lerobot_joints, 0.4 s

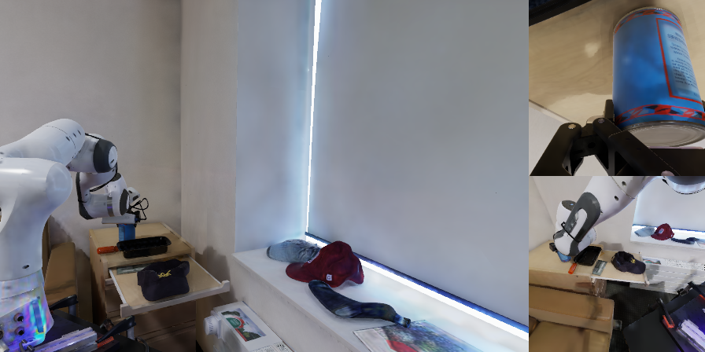R joints 30 68 5 -69 -12 176 5, 734 500 88, 52 36 -77, -57 82 1, 75. Camera -382 -812 535, 88 46 -12, 46 -89 2
{"j1.pos": 29.8, "j2.pos": 67.7, "j3.pos": 4.9, "j4.pos": -69.3, "j5.pos": -11.9, "j6.pos": 176.4, "j7.pos": 5.3, "grip.pos": 85}

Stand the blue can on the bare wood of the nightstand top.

{"j1.pos": 30.6, "j2.pos": 68.3, "j3.pos": 4.3, "j4.pos": -68.8, "j5.pos": -11.9, "j6.pos": 177.0, "j7.pos": 5.7, "grip.pos": 39}
